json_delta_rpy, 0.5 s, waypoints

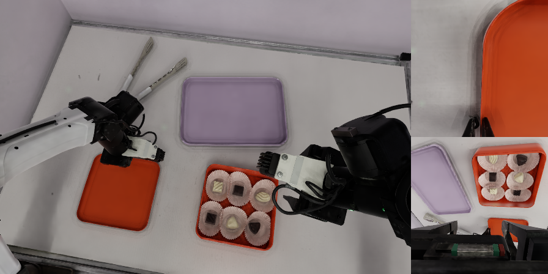R 262 -146 269, 25 41 -88, -97 16 -19, 60. L 329 243 16, -1 0 -100, -100 2 1, 2. Camera 131 -14 758, 36 7 -93, 15 -99 -1

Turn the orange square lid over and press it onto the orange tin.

{"right": {"position": {"x": -30.8, "y": 69.4, "z": 51.7}, "rotation": {"roll": -9.1, "pitch": -12.4, "yaw": 30.3}}, "left": {"position": {"x": 13.6, "y": -51.6, "z": 126.3}, "rotation": {"roll": -14.3, "pitch": 1.0, "yaw": -3.1}, "grip": 0.00}}
